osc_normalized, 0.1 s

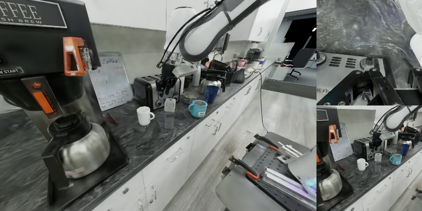R 560 288 151, 25 5 -97, -18 98 1, 38. Camera 130 583 368, 75 -45 -49, -52 -85 -2

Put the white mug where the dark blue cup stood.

[0.005, 0.073, -0.016, 0.003, 0.002, 0.003, 0.14]
